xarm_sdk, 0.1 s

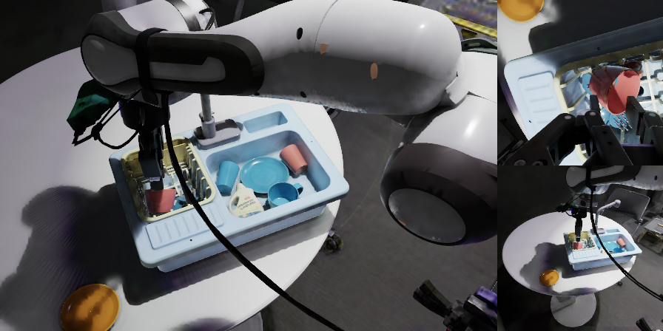R 728 130 132, -21 19 -96, 70 -66 -28, 29. Camera 262 414 772, 43 -49 -76, -75 -66 0
arm.set_servo_cartesian([728.3, 130.1, 132.3, -163.8, 0.3, 47.1])
arm.set_gripper_position(290)

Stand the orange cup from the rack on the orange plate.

arm.set_servo_cartesian([731.2, 135.1, 136.4, -163.8, -0.2, 46.2])
arm.set_gripper_position(294)
